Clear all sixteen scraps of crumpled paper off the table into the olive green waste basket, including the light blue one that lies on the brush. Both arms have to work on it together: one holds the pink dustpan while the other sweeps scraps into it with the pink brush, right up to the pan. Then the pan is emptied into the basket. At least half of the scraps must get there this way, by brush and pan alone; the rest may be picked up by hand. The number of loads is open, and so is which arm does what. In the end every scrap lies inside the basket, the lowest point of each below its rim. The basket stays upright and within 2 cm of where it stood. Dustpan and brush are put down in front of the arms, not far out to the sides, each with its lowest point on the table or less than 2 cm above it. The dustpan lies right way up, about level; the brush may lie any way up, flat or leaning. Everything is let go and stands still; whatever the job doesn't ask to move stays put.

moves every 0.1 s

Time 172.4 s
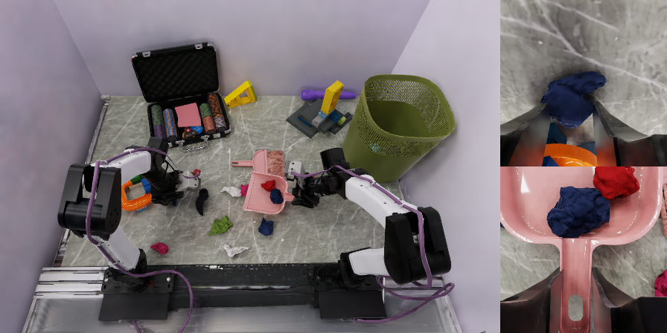C558 R539724355429569514520501598026 L437738361526596500508498400040

L500437502
L501446505
L500463500
L500481495
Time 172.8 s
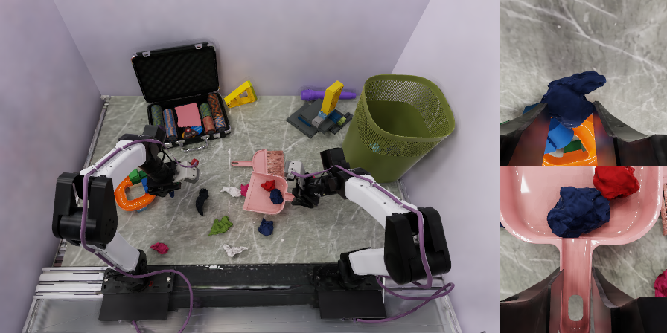C558 R539724355429569514520501598026 L437726363527596502508500400040

L500487496
L500487500
L500487503
L501488504
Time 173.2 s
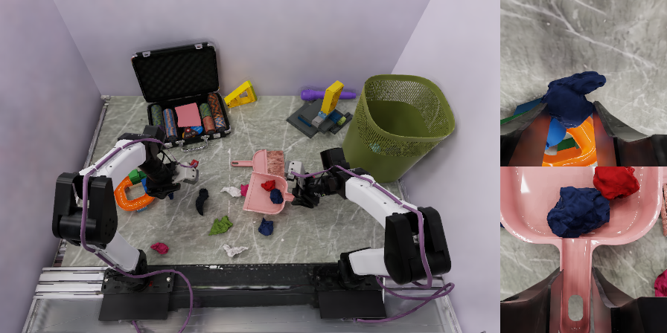C558 R539724355429569514520501598026 L437726361526596500508498400040

L501489504
L500493503
L500496501
hold
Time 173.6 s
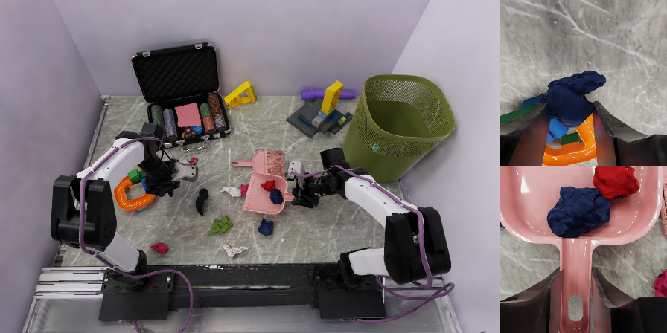C558 R539724355429569514520501598026 L437723362527596502508500400040

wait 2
L514499501500504497490
L528496501500508494490
L542494501500512490490
L552493499499514487490
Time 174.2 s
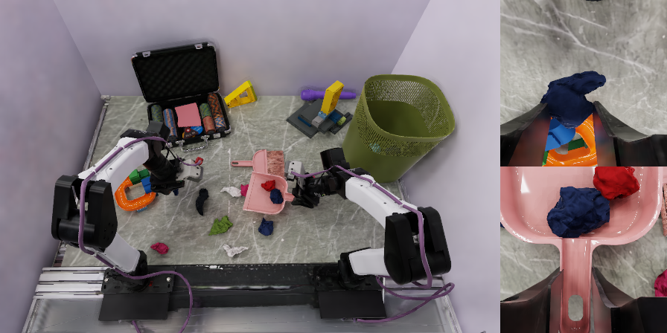C558 R539724355429569514520501598026 L443721363530595502501502400040

L552495498498514486490
L553496497496514486490
L554498497495515486490
L553499496495515486490
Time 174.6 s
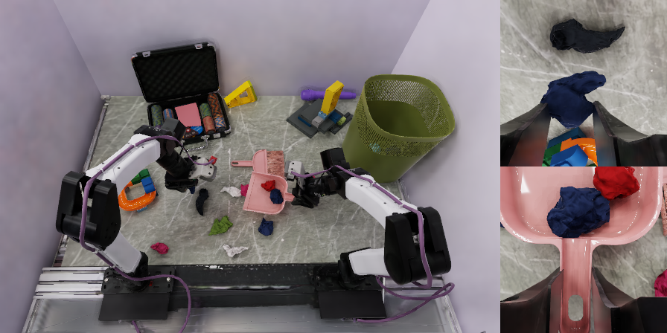C558 R539724355429569514520501598026 L456718363539592498490502401040

L554499495494516486490
L554498495494516485490
L553497496494516486490
L554497495493516486490
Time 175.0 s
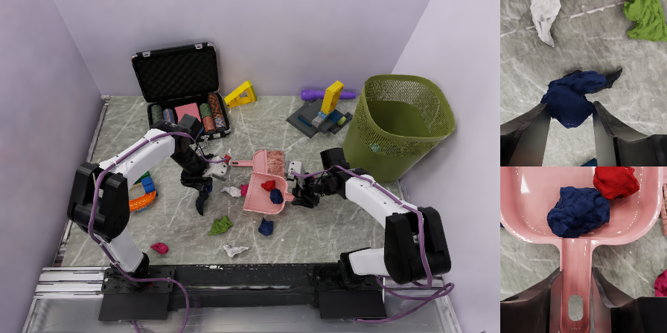C558 R539724355429569514520501598026 L472716364549587489475502403040

L554497493493517486490
L553497492492517486490
L553498491491517486490
L553497491491517486490
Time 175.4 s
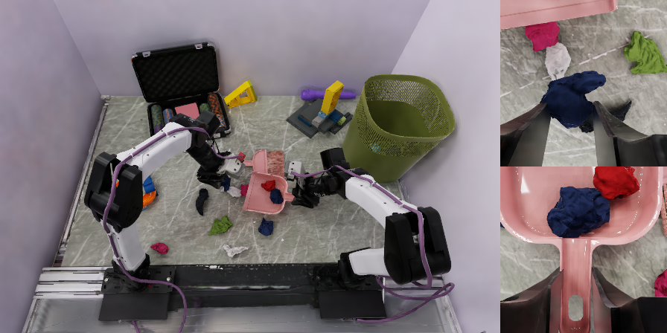C558 R539724355429569514520501598026 L486713364555580478461502408040

L552497491490516486490
L553498489490516487490
L553498487489516487490
L549500486489515489490
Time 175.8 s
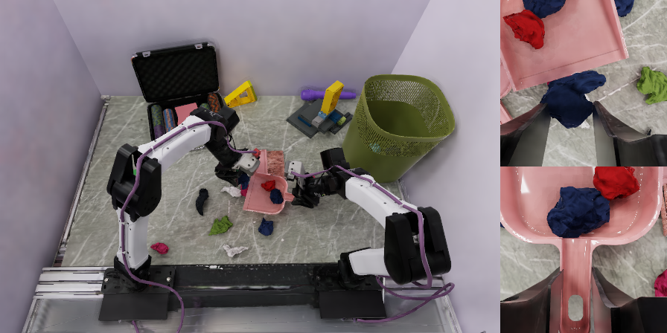C558 R539724355429569514520501598026 L501711365559573467449502414040

L543506481490512491490
L535511478491509493490
L529513477492506495490
L526513481493505495490
